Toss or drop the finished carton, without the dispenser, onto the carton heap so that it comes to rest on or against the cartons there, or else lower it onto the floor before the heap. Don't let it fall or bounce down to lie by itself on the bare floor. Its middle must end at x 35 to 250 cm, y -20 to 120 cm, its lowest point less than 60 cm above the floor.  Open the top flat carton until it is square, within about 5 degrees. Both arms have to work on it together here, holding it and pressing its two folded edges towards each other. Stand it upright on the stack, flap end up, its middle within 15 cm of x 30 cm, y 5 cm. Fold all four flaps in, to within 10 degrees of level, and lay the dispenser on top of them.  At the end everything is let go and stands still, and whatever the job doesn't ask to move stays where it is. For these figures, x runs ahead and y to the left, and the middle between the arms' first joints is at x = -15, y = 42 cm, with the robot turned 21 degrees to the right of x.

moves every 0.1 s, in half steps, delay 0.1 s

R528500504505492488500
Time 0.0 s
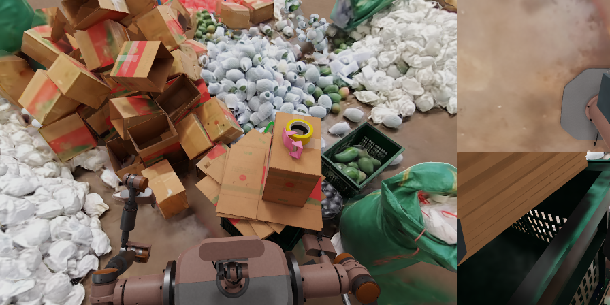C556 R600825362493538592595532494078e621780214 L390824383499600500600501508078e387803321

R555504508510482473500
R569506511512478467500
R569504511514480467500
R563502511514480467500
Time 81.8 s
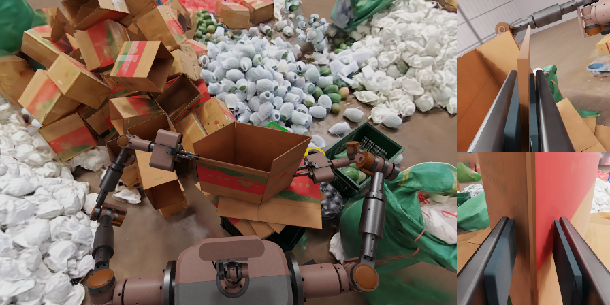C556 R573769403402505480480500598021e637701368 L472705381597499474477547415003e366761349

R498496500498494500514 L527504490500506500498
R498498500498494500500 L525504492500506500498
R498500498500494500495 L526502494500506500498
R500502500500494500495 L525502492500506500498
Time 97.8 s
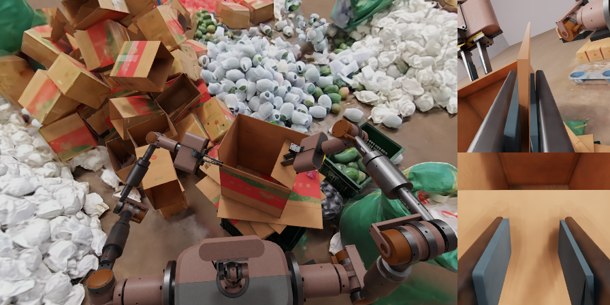C556 R552717387445580524540500591026e600632290 L493709376592500460465547419003e387762356

R490522503e517502517
R496516502e531502514
R480474505
R467432513498498498500
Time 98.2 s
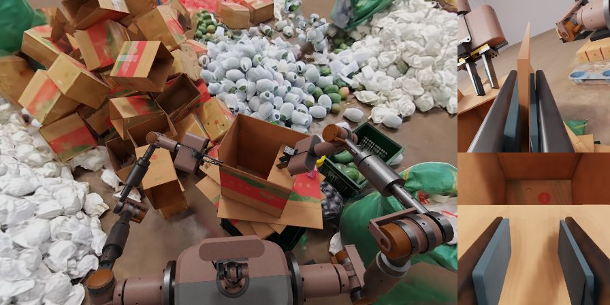C556 R549722387446581523541501591026e599633293 L493709376592500460465547419003e387762356

R459412519
R459414519500498496500
R461414519
R461414519500500496500e493502519
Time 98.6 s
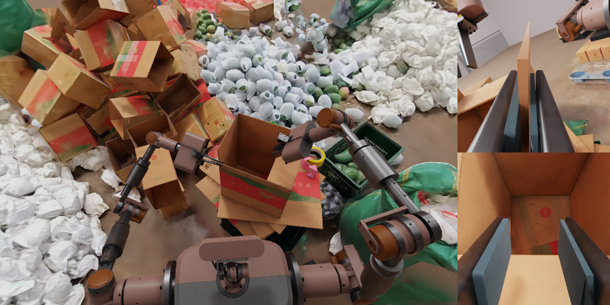C556 R541705391447582522540502591026e594633293 L493709376592500460465547419003e387762356

R477448512e507502514
R488482503
hold
hold
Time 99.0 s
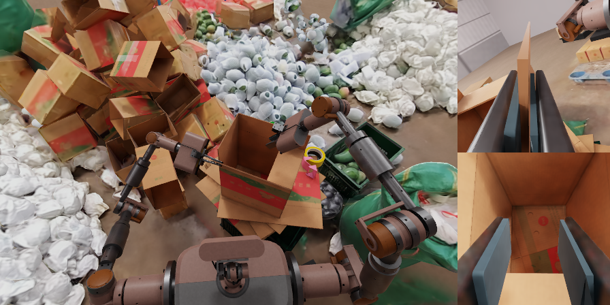C556 R537696393449583522540501591026e593633296 L493709376592500460465547419003e387762356

hold
R473498512
R446496524
R432494529
R457498517e498506530
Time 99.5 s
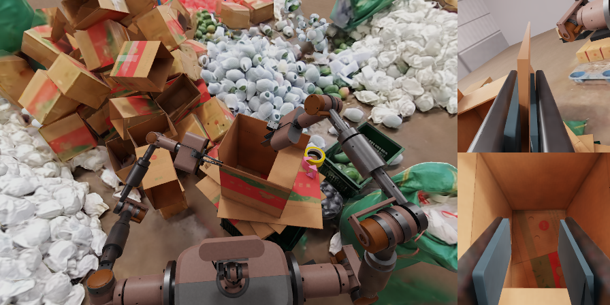C556 R531696395449583522541501591026e590634299 L493709376592500460465547419003e387762356

R457498517500498498500e503506534
R444494524
R430494529
R457498517
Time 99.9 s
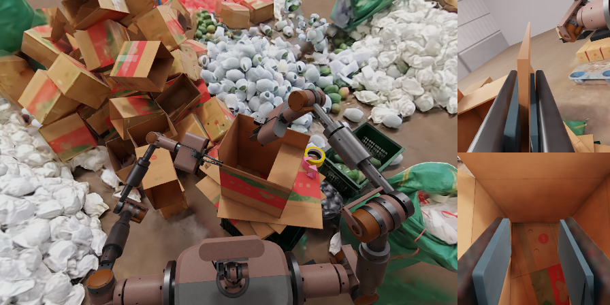C556 R521694400449583522541501591026e587636306 L493709376592500460465547419003e387762356

R457498519e493512535
R444494524500500498500e486518547
R430492527
R455498515
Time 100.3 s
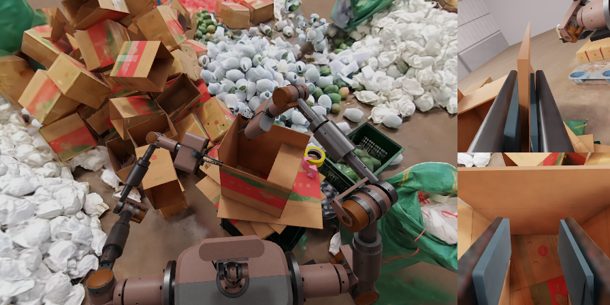C556 R510693405450584522541501591026e582638314 L493709376592500460465547419003e387762356

R457498517
R444496526500500498500
R432494531e456538557
R455500517e479526542
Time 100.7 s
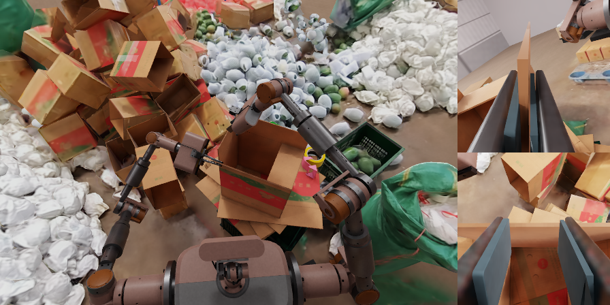C556 R502692409450584522541501591026e576642320 L493709376592500460465547419003e387762356

R461518515
R453536520498500498500
R457534517
R490542499
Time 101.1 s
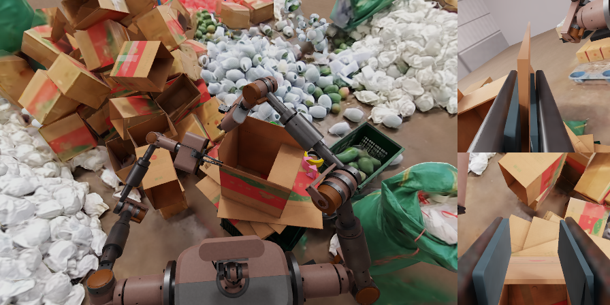C556 R492696414452585521541500591026e573647329 L493709376592500460465547419003e387762356

R525552486
R533544485
R543528483
R556520476
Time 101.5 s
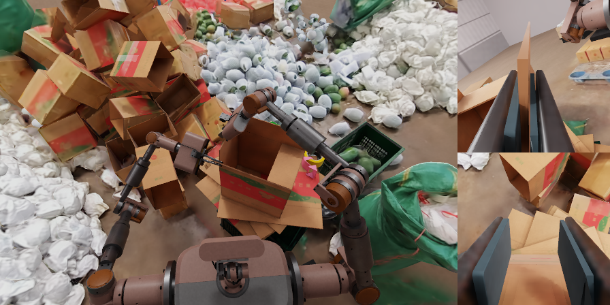C556 R494706412451585520540501592026e577646328 L493709376592500460465547419003e387762356

R554514476
R549528480
R547542480
R537536485
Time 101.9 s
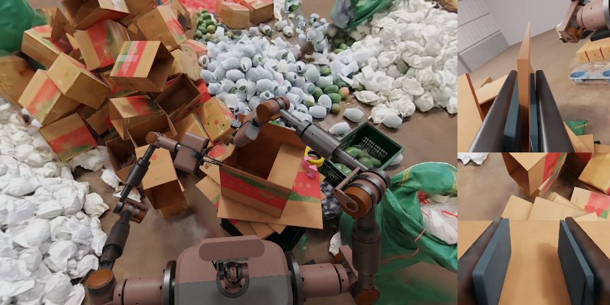C556 R505711407451585521540501592026e586642323 L493709376592500460465547419003e387762356

R531542486
R531554488
R525542488
R514524493
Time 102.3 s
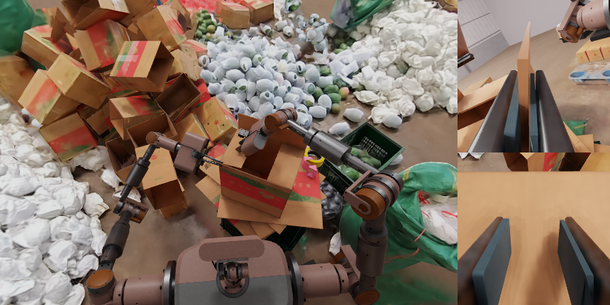C556 R511720404452585521540501592026e591640321 L493709376592500460465547419003e387762356

R506516498
R509470507
R515424515
R516400523
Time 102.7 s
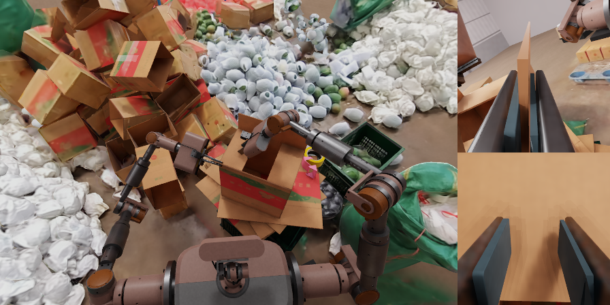C556 R513719404452585520540501592026e592640321 L493709376592500460465547419003e387762356

R516398523
R518402529
R523406536
R528440552502500502500
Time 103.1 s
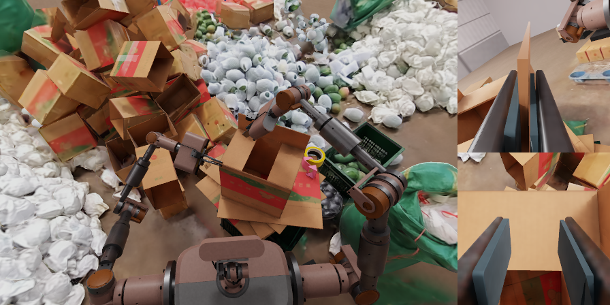C556 R517698410452585521540501592026e593640322 L493709376592500460465547419003e387762356

R531470562
R528488556500500502500
R529494560
R529502560500500504500
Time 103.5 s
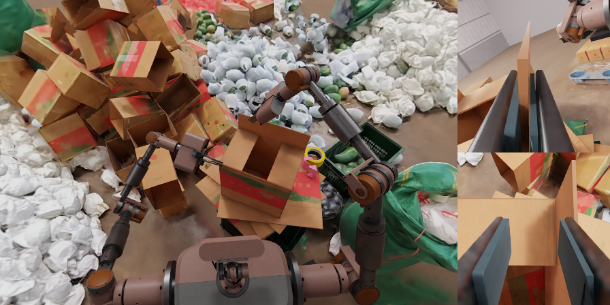C556 R522691419451584521540500592026e593644330 L493709376592500460465547419003e387762356

R526504554
R519502537
R512512525500500502500
R509518519
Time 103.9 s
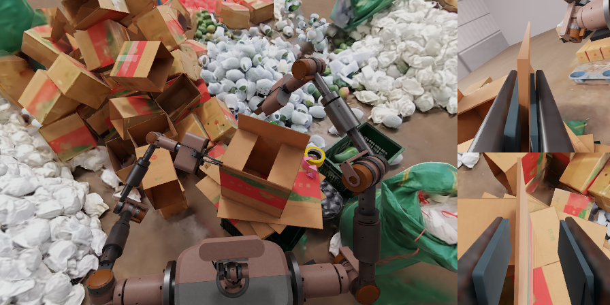C556 R528692430449583522540501592026e593649339 L493709376592500460465547419003e387762356

R511518517502502502500
R509516513
R507512512
R505508510500500502500e515508511
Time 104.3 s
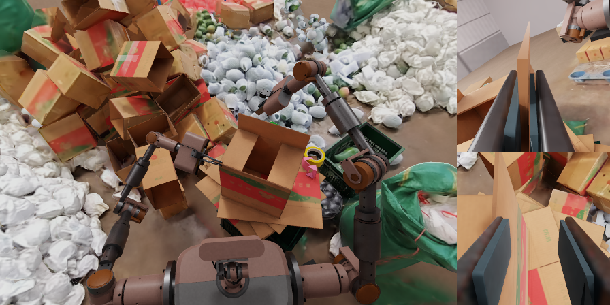C556 R530695433449583522540500592026e595651341 L493709376592500460465547419003e387762356

R505508508e519508511
R504508506
R503508508
R503508508
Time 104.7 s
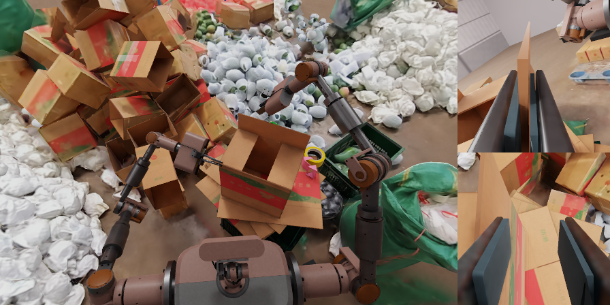C556 R531697435448582523540500591026e598652342 L493709376592500460465547419003e387762356

R502504504
hold
hold
hold
R498510498 L500500500500500500514
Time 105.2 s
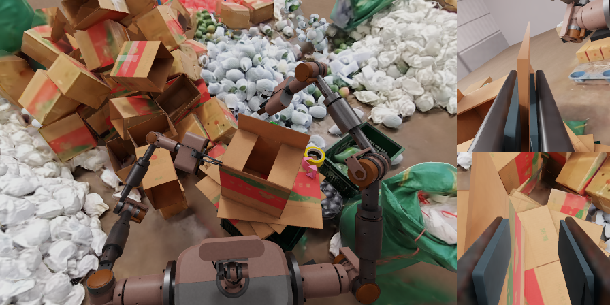C556 R531698435448583522540501591026e598652343 L493709376592500460465547419003e387762356

R496520494 L500500500500500500506
R495520488 L502496506492500503500
R495514484 L505492512483500507500
R493508481 L507492517473500512500
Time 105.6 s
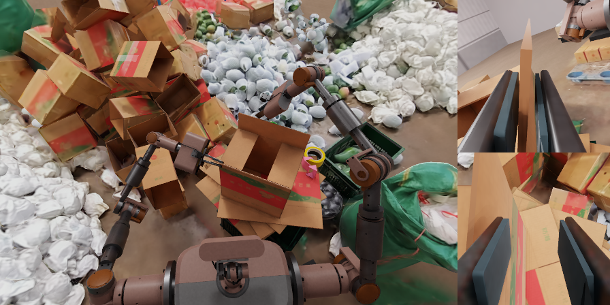C556 R530702434448583522540501592026e599651342 L493710377592500460464542417008e387762356

R492506477 L507490519469500512500
R492506477 L510492521467500513500
R492506477 L510494521467500515500
R492506477 L510494523467500515500
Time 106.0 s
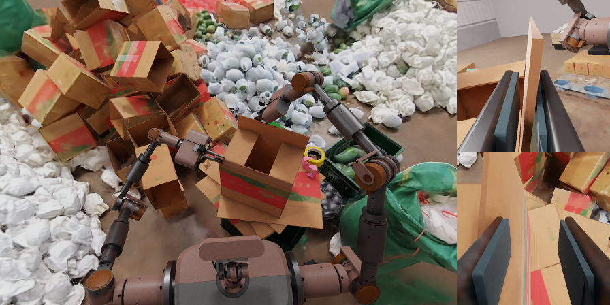C556 R529703430448582522540501592026e600649338 L495709381592501460460518410008e387757358

R492504477 L510494523467500515500e515484509
R492504479 L510498523465500515500e517488507
R492506479 L510500521467500513500
R492506479 L510502521467500515500
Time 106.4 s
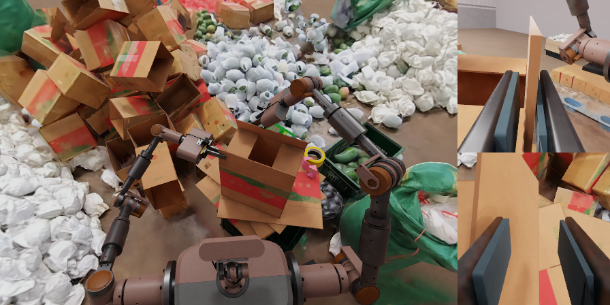C556 R527704425448582522540501592026e601647334 L496708386592501460460490409008e389754359

R492506479 L510504521467500515500
R492506479 L510504521467500515500
R495506480 L510506521465500515500
R495506480 L510508521465500515500
